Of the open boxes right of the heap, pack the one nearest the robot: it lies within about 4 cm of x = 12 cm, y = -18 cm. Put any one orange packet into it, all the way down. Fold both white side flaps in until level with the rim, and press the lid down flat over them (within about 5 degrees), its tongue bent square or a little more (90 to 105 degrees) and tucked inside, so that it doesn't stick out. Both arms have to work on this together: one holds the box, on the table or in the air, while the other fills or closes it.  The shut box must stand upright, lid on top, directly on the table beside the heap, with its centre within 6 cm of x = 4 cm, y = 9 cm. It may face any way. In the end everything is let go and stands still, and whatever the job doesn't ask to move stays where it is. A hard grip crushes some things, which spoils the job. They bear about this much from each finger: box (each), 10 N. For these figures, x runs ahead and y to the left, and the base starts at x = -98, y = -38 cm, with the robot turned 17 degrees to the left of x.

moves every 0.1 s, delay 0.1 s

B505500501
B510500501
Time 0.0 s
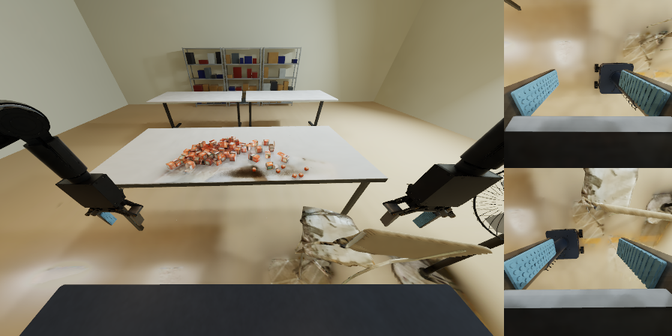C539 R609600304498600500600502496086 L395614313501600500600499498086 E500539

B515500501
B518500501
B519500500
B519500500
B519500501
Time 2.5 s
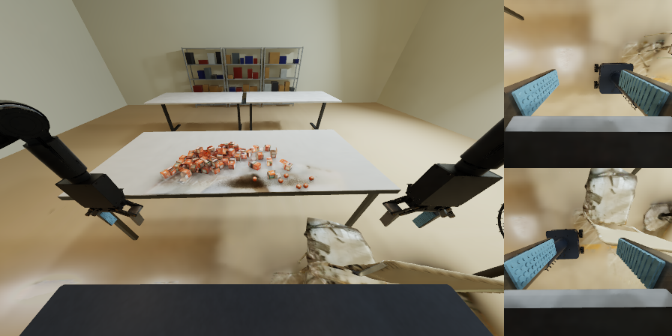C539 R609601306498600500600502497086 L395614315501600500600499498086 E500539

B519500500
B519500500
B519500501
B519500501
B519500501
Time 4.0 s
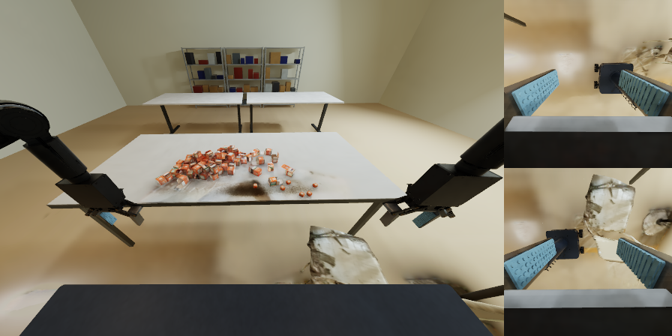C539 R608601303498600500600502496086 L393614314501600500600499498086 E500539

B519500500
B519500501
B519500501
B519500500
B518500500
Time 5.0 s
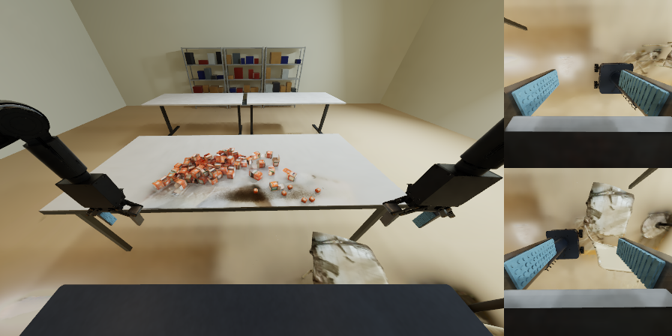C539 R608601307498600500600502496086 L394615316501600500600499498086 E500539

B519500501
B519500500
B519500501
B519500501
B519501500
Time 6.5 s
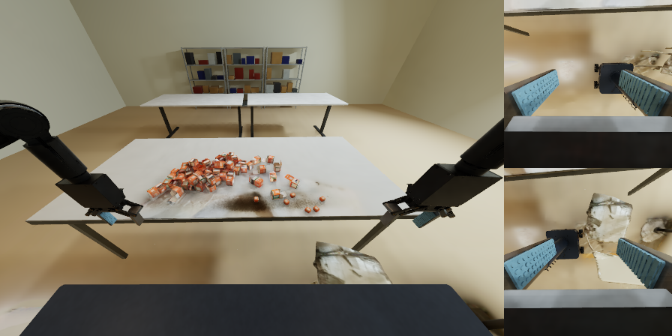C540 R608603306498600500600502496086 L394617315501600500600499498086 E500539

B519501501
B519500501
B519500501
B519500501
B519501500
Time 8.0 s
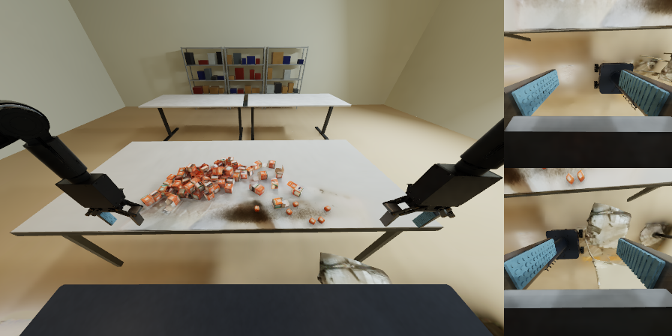C539 R611601305498600500600502497086 L397614314501600500600499499086 E500539

B519500500
B519500500
B519500501
B519501501
B519501501
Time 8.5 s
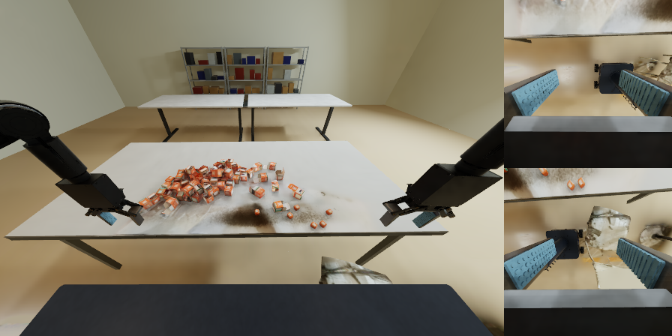C540 R604604301498600500600502496086 L390617312501600500600499498086 E500539

B519501501
B519501500
B519500500
B519500501
B519500501
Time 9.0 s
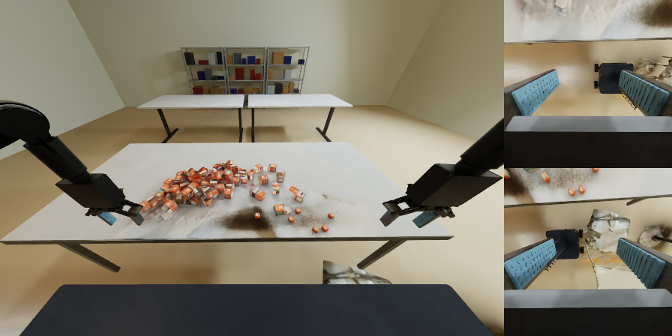C539 R609599309498600500600502497086 L395612316501600500600499499086 E500539

B519501500
B519501500
B519501500
B519501501
B519500501
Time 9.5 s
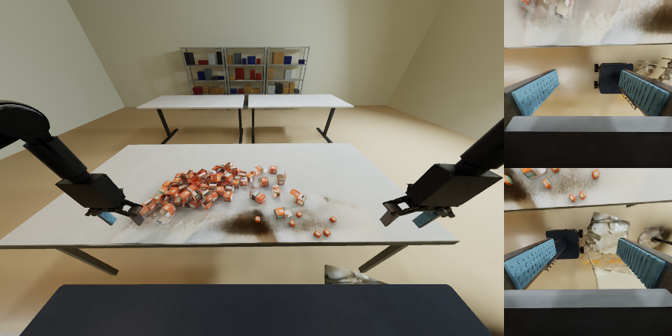C539 R610599299498600500600502495086 L396613311501600500600499497086 E500539

B519500501
B519500501
B519501500
B519501500
B519501501
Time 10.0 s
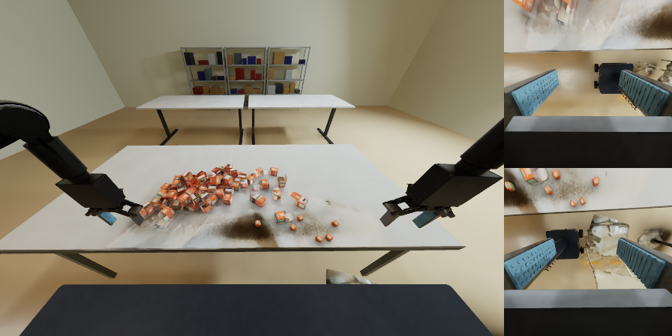C539 R606601304498600500600502496086 L392614315501600500600499498086 E500539

B519501501
B519500500
B519500500
B519500501
B519501501
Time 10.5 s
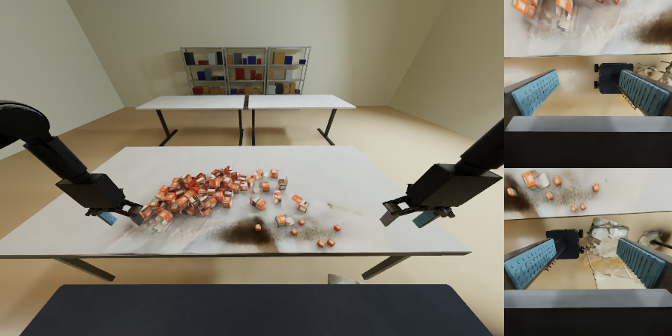C539 R608601306498600500600502497086 L394614313501600500600499499086 E500539

B519501501
B519501500
B519501500
B519501501
B519501501
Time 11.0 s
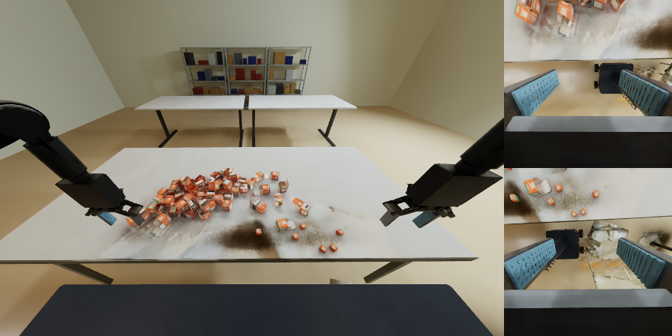C540 R608602304498600500600502495086 L394615316501600500600499497086 E500539

B519500500
B519500500
B518500501
B519500501
B519501500
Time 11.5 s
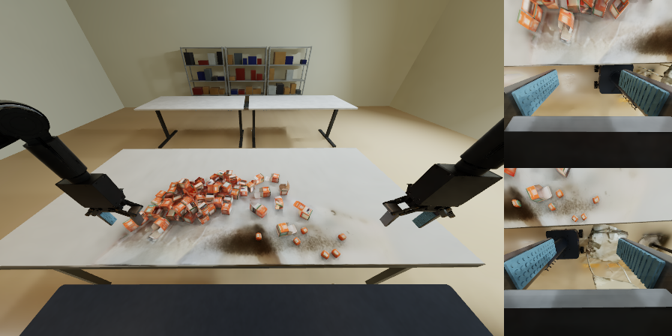C539 R605599305498600500600502497086 L391613314501600500600499499086 E500539

B519501500
B519501501
B519501501
B519501500
B519501500
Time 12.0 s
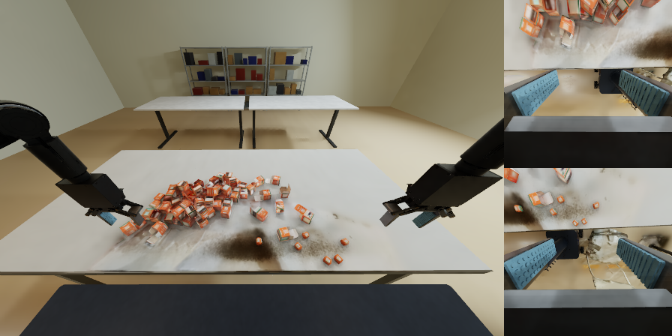C539 R607599305498600500600502496086 L392613315501600500600499498086 E500539

B519500501
B519500501
B519500501
B519501500
B519501500
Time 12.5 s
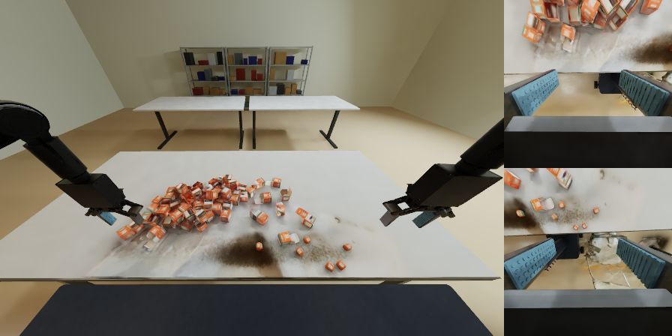C539 R605597304498600500600502497086 L391611313501600500600499499086 E500539

B519501501
B519501501
B519500500
B519500500
B519500501
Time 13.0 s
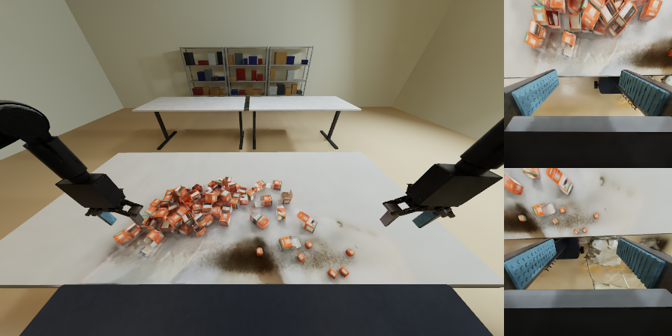C539 R609600309498600500600502496086 L395614318501600500600499498086 E500539

B514501501
B509501500
hold
hold
hold
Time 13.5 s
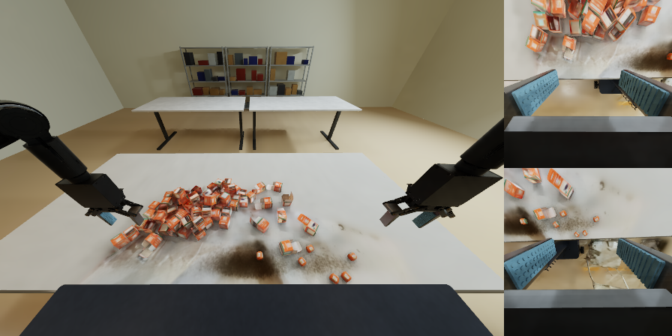C539 R607603306498600500600502495086 L393616318501600500600499497086 E500539

hold
R497503501500502500500 L504502500
R494506502499503501500 L507504500
R488513504498507502500 L516508500500498500500
R483519505497511502500 L523512500
R475529507495514503495 L534518500500498500495
R470534509494517504495 L541522500500496500495
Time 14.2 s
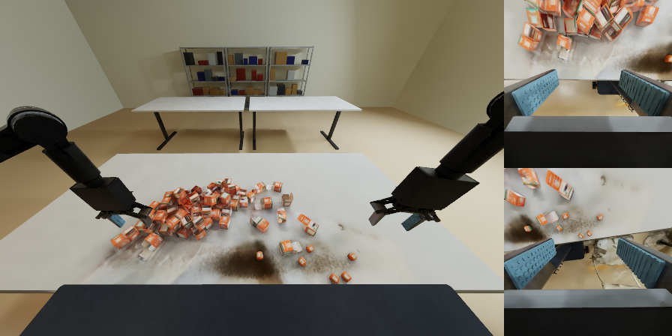C539 R601610308495600497598505481085 L400621318501600500600499501085 E500539

R465540510494520504492 L547525500500497500494
R462543511493521505500 L550527500500497500500
R460545511493521505500 L553528499499496500500
R461545511493522505500 L553528499499497500500
R461544511493522505495 L553528499500497500494
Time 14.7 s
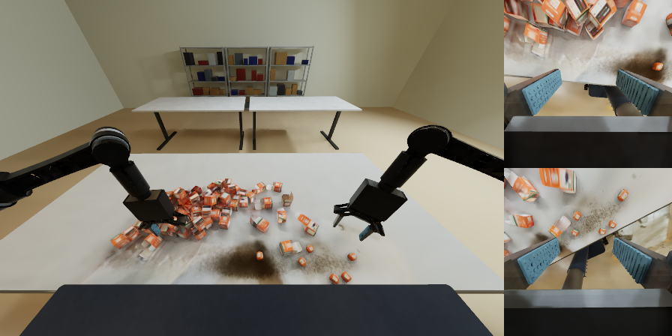C539 R581631315483598490582508443077 L426635318501600499600499510079 E500539

R461543511493521505495 L552527499500496500494
R460545511493522505493 L553528499500497500493
R461544511494522505500 L553528499500497500500
R463542510494520505500 L553529499500496500500
R466538509494519504500 L553528499500497500500
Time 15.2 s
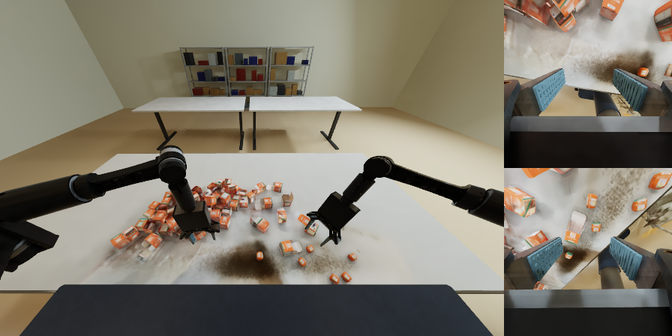C539 R561654322469594488550506413070 L453650318500600500598500519071 E500539

R472532507495516503500 L553528498500497500495
R476526506496512503500 L552527499499496500495
R482519505497509502495 L554528498499496500494
R487514503498507502495 L554528498500496500500
R493508502499504501500 L548525499500496500500
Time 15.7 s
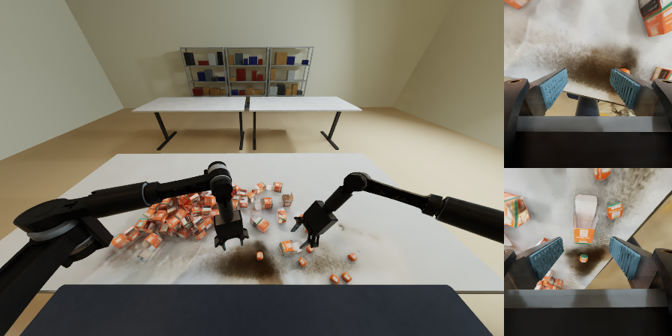C539 R548668326461592490526501403066 L481665318500600499596500527064 E500539

R496504501 L546524498500497500500
R498502500 L539520498500497500500
L533516498500497500500
L524511499500498500495
L517508498500499500495
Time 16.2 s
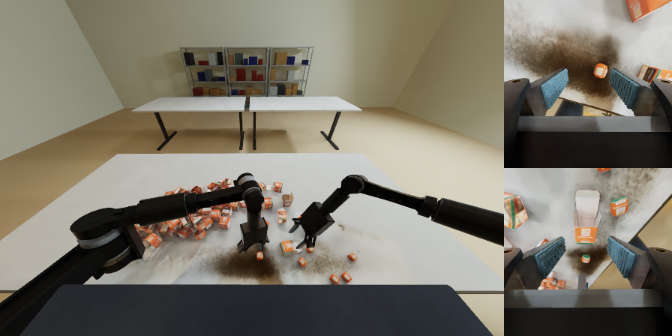C539 R547670326460591490524500403063 L501675318500600500594500533063 E500539

L510505499
L506503499
L503501500
hold
hold
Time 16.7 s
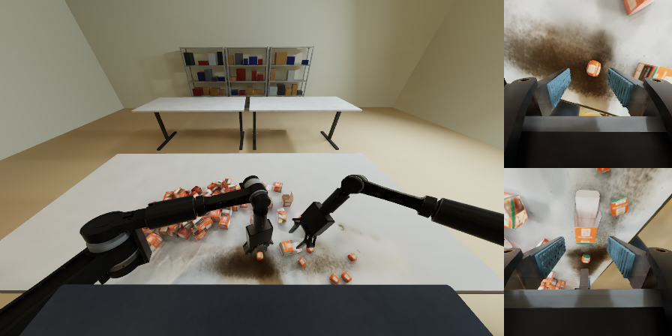C539 R547670326460591490524500403063 L505677317500600500594501534057 E500539

hold
R500503500500501500500 L501502500500501500500
R499507500 L503505500500503500500
R496516500499502500500 L505512501500506500500
R493523499 L506517501500509500500
R491525498500502500500 L505519500500509500500
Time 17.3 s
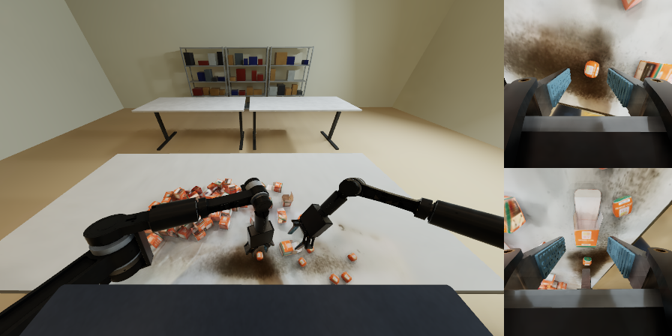C539 R545675326460591491522500402063 L506681318500600500596500527057 E500539

R490525498 L504519500500509500500
R490523497500502500500 L502518500500509500496
R491521497 L502517499500508500500
R494516498500501500500 L501513499500506500500
R495511499 L500509500499504500500
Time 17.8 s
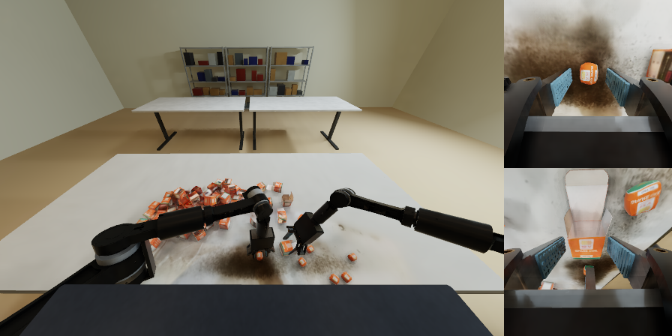C539 R541687325460591492518500402063 L508691318500600500599500511053 E500539

R497506499 L500505500
R498503499500501500500 L501502500
R499502500500501500490 L501501500500501500488
R500501500500500500490 L500500500500501500488
R500500500500500500492 L500500500500500500492
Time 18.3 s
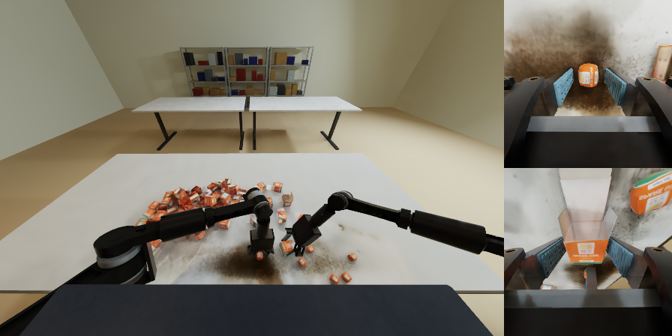C539 R540689325460591493517500401056 L508693318499600499600501507043 E500539

hold
hold
hold
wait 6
R500499500500500500496 L500500500500500500495
L500500500500500500495
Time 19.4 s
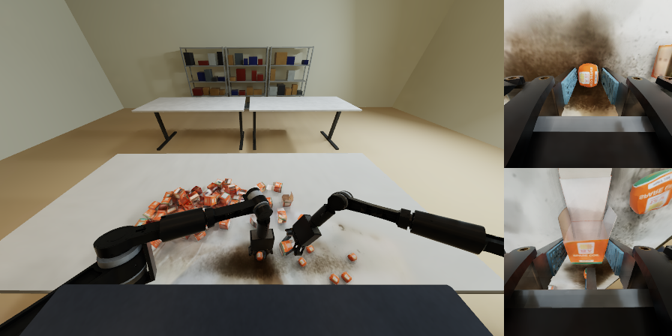C539 R540689325460591493517500401051 L508693318499600499600501507038 E500539

L500499500500500500495
L500499500500500500495
L500500500500500500495
L500500500500500500495
L500500500500500500495
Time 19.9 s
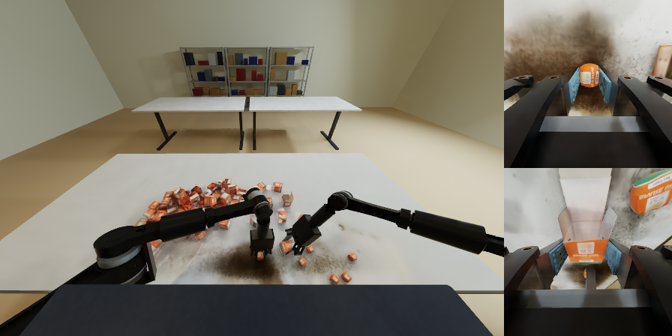C539 R540689325460591493517500401048 L508693318499600499600501507028 E500539

L500500500500500500495
L500499500500500500495
L499500500500500500495
L500500500500500500495
L500500500500500500495
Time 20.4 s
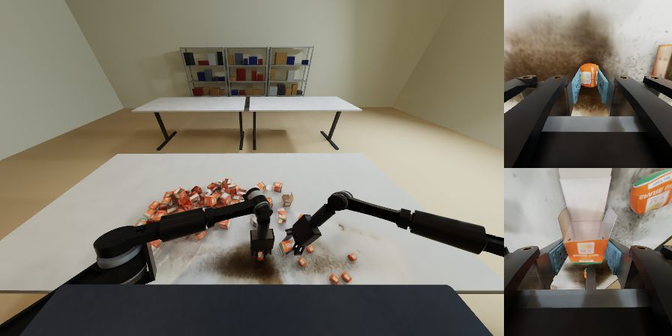C539 R540689325460591493517500401048 L508693318500600499600501507023 E500539

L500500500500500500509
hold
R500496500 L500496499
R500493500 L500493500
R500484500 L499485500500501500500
